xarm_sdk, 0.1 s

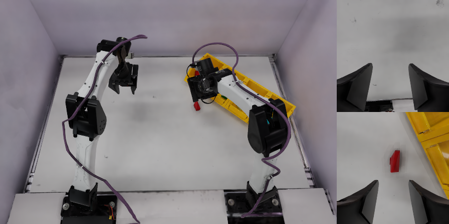R 426 -130 96, 47 16 -87, 30 -95 -1, 48. L 440 186 134, 19 -5 -98, -6 -100 4, 60. Camera -149 25 952, 51 -2 -86, -2 -100 1
right.set_servo_cartesian([426.4, -130.3, 96.2, -179.1, -29.4, 17.2])
right.set_gripper_position(429)
left.set_servo_cartesian([440.4, 186.3, 134.4, 177.9, -11.0, -2.8])
left.set_gripper_position(538)

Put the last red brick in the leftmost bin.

right.set_servo_cartesian([425.4, -129.7, 82.8, -179.9, -28.4, 16.9])
right.set_gripper_position(430)
left.set_servo_cartesian([440.3, 186.3, 134.3, 177.9, -10.9, -2.8])
left.set_gripper_position(540)
